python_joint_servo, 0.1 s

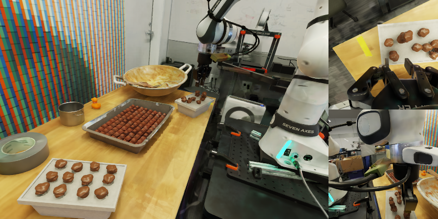R joints -19 7 -16 -141 4 149 -18, 390 -281 132, 0 -1 -100, 34 94 0, 37. Camera 194 665 417, 34 -83 -44, -90 -42 11
arm.servo_j([-0.340, 0.117, -0.276, -2.470, 0.064, 2.594, -0.320])
arm.gripper.move(0.037)

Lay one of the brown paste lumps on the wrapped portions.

arm.servo_j([-0.347, 0.128, -0.272, -2.453, 0.088, 2.582, -0.348])
